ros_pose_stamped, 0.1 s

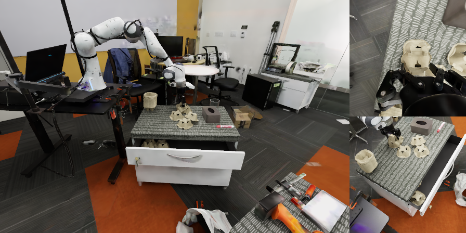R 669 146 59, 9 3 -100, 42 -91 1, 85. Camera 817 -1062 598, -15 87 -47, 99 17 0
pose: {position: {x: 0.6691, y: 0.1458, z: 0.0593}, orientation: {x: -0.976, y: -0.213, z: -0.046, w: 0.006}}
gripper: {position: 0.0855}

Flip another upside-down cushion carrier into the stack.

pose: {position: {x: 0.6693, y: 0.1459, z: 0.0597}, orientation: {x: -0.976, y: -0.213, z: -0.049, w: 0.002}}
gripper: {position: 0.0702}
